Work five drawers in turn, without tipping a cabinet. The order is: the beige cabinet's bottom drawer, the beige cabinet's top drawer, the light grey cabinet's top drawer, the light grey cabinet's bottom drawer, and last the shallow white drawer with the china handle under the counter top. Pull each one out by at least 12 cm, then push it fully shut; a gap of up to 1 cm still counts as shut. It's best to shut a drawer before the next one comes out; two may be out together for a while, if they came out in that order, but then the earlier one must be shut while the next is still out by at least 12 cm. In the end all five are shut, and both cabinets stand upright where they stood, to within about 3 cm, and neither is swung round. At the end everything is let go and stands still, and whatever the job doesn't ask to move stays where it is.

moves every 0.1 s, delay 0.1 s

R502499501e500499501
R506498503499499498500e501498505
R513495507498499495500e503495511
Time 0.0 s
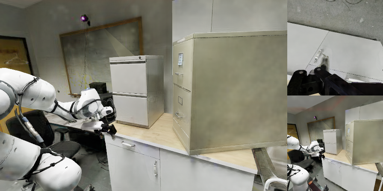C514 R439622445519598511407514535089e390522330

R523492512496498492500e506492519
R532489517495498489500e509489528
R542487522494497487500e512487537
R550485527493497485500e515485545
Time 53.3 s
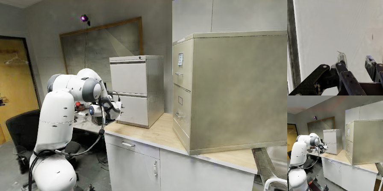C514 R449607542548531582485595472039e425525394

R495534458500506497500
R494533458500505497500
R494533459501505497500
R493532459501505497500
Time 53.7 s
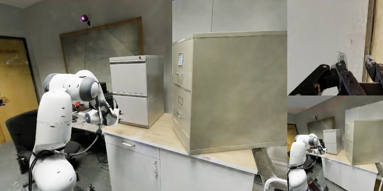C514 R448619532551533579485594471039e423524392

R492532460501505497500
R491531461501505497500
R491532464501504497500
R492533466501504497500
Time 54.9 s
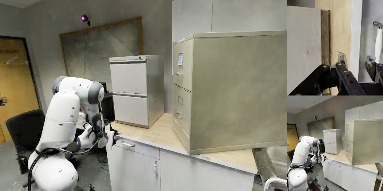C514 R443653508560534573483594471039e427530402

R505556510499503498500
R507556514499503498500
R506543512499503498500
R507539513500503498500
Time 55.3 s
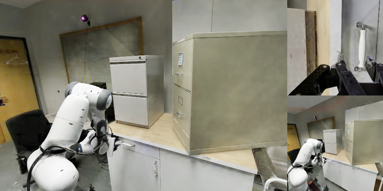C514 R445667509562535571482594470039e433540411

R507534514500502497500
R508531514500502496500
R506526510499502496500
R506522510499501496500
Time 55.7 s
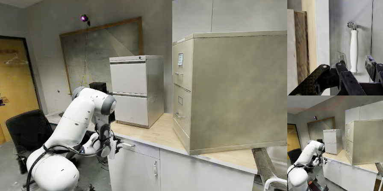C514 R447674513563535569480593470039e436547417

R506517510499501496500
R507514510499500496500
R507514508499500496500
R505514507498500496500
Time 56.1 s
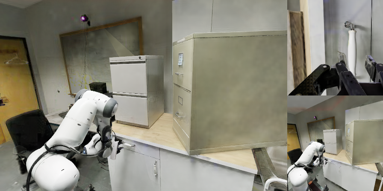C514 R449677516564535569480594472039e437551419

R504515506497500496500
R504515506497500496500
R503515505497499496500
R502514503497499496500
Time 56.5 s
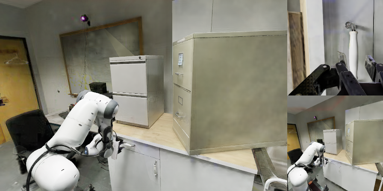C514 R451678519564534569480594472039e438553420

R500513501497499496500
R499512500497499496500
R498510499497499496500
R498510499497499496500
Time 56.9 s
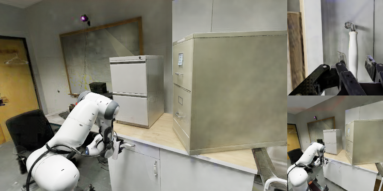C514 R451679520564534569480594473039e439554421

R498510498496499496500
R499509499497499497500
R499506499498500498500
R501502499
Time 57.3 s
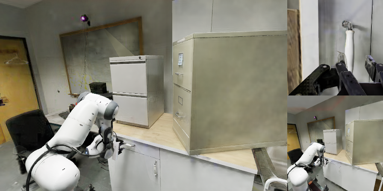C514 R451681519564534569482594470039e438555422

hold
R502498499
R501498498
R501499498
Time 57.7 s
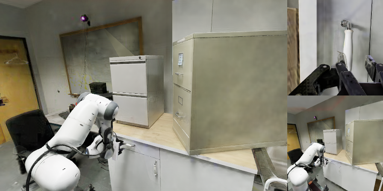C514 R451682520564534569483594469039e437556423

R501499498
R500499498
hold
hold
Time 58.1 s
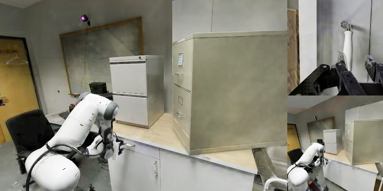C514 R451682519565534568483594470039e437556423

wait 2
R505499507
R511500514
R515502519
R518507520
R515511517
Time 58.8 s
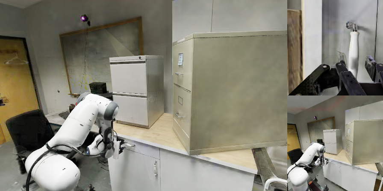C514 R453680522566532568484594471039e437556423

R512514514
R507513511498497502500
R505511509499497502500
R503509507499497502461
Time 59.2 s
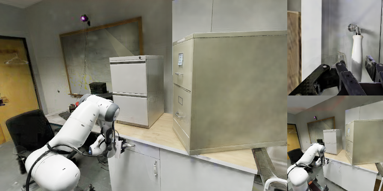C514 R456682525567532567484594471039e438559424

R501507505499497502461
R500506504499497502463
R500505503499497502473
R494505493499497502482e496495499
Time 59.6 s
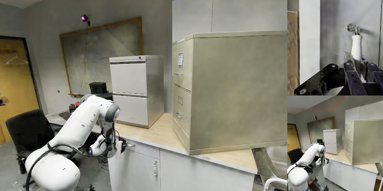C514 R457682525567532567484594471015e438559424

R488502484499497501489e493490497
R482502472499497501489
R476502461499497501488
R471502453499497502490
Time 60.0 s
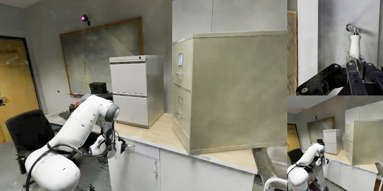C514 R456683523567532567484594471012e438558424

R469502448499498502490
R468502446499498502490
R468502446499498502490
R468502447499498502490
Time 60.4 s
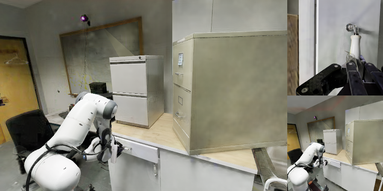C514 R450683512567532567485594471012e435555423

R470502450499498502490
R475502460499498502490
R478501464499498502490
R481501469499498502490
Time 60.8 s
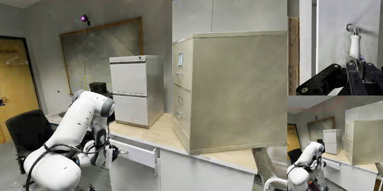C514 R443683501567532568485594471012e433551422

R482501472499498502490
R484501474499498502490
R485501477
R490501485
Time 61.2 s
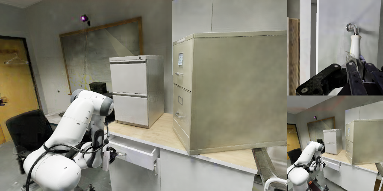C514 R440683495566532568485594470012e431550421

R493501491
R496501497
R498501500
R499501502
R499501502
R499501502
R499501502
R499501502
R499501502
R499501502
R499501502
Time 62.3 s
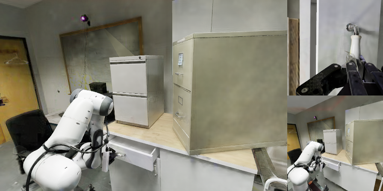C514 R440683494566532568485594470012e431550421

R499501502
R499501502
R499501502
R499501502
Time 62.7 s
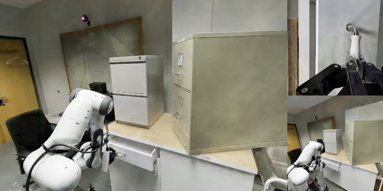C514 R440683494565534568484594469012e431549421

R499501502
R499501502
R499501501
hold
R503501509
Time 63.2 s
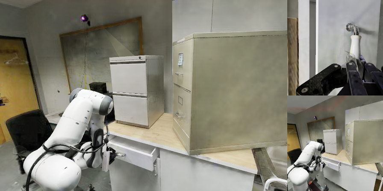C514 R440683494565534568484594469012e431549420

R507500517
R514500529
R520500540
R525500547
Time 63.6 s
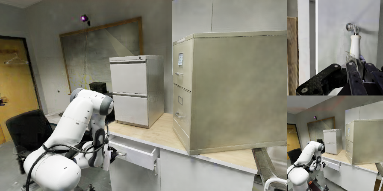C514 R441683497564534569483594469012e432549420

R527500552
R528500554
R528500554
R528500554
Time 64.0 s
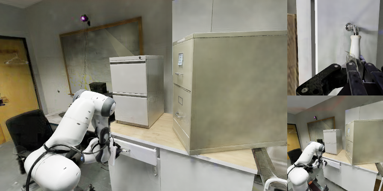C514 R448683509563535569482593469012e434551421

R527500553
R521500541
R518500535
R515500531
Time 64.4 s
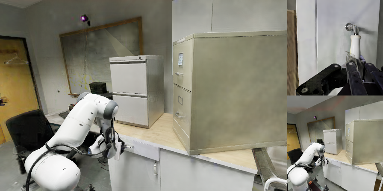C514 R454683521563535569482593469012e437556423

R513500527
R512500525
R500500500500500500490
hold
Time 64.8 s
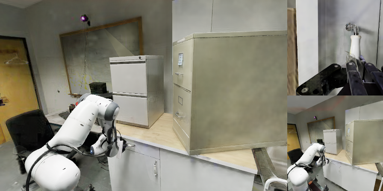C514 R457683525563535569482593469012e438557423

hold
hold
R498499498500500500527
R496498496500500500527
R490494489500500500527
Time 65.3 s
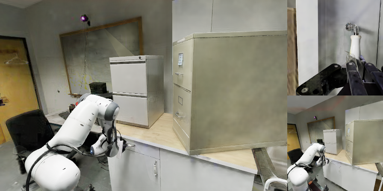C514 R456683525562535570482593469017e438557423

R486491481500502500518
R481489470500502500510
R479487462
R481483458501504499540
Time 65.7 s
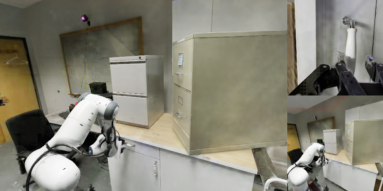C514 R452683523560537571482593467039e437556423

R485479459502505498540
R488478463502505497540
R494480471502505497538
R495473471502505497530
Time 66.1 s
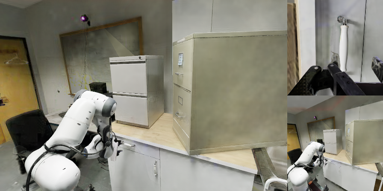C514 R446681515559538571482592466063e435550420

R494466470502505497521
R496469474502505497513
R499475478503505497500
R503482483503505498500
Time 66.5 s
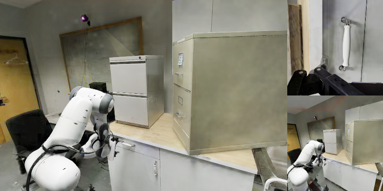C514 R443676511559538571482592466089e433545417

R505489485502505498500
R505491487502505498500
R505492488502505498500
R504492491502504498500
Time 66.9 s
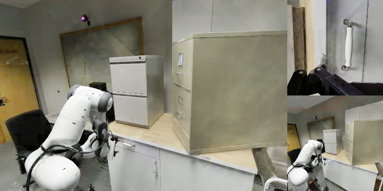C514 R443674508560537571482593467089e432543415

R501494494501503498500
R500496498
R499498500
hold
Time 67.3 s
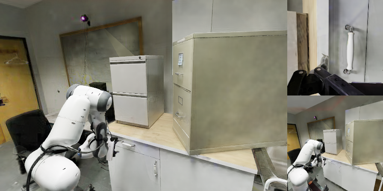C514 R444672506563535569482593469089e431542415

hold
hold
hold
hold
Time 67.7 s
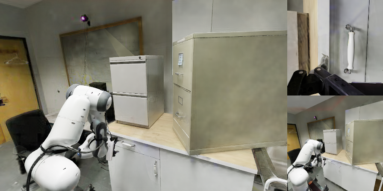C514 R444672506563535569482593469089e431542415

hold
hold
hold
hold
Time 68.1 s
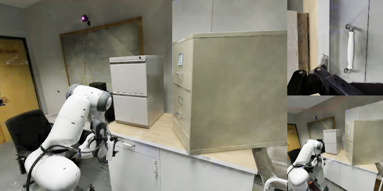C514 R444672506563535569482593469089e431542415

hold
hold
hold
hold
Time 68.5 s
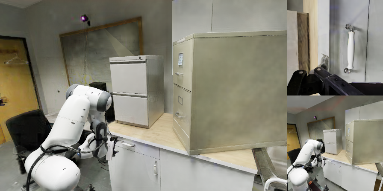C514 R444672506563535569482593469089e431542415

done
